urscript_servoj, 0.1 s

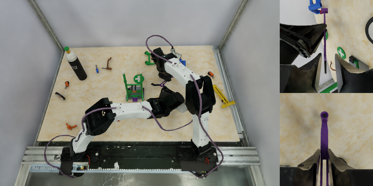R joints 26 117 98 -55 30 53, 420 -176 96, 41 -34 -84, -55 -83 7, 15. L joints -70 125 94 -9 -42 63, 321 -152 129, 81 -31 -49, -45 21 -87, 27. Camera -158 -46 946, 49 4 -87, 1 -100 -4
servoj([0.4607, 2.0334, 1.7031, -0.9636, 0.5297, 0.9229]) # right
rq_move(213) # right
servoj([-1.2144, 2.1754, 1.6324, -0.1630, -0.7257, 1.1043]) # left
rq_move(178) # left

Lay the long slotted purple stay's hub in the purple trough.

rq_move(255) # right
servoj([-1.1956, 2.1953, 1.6369, -0.1027, -0.7503, 1.1349]) # left
rq_move(177) # left
